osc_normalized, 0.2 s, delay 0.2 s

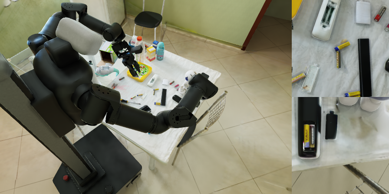R 573 -329 106, 31 6 -95, 12 -99 -2, 46. L 466 75 152, 27 -39 -88, -82 -58 0, 47. Camera -128 -625 1090, 42 44 -80, 73 -68 1

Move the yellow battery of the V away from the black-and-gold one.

[0.000, 0.000, 0.000, 0.000, 0.000, 0.000, -0.02, 0.058, -0.025, -0.040, 0.008, 0.012, 0.040, -0.01]
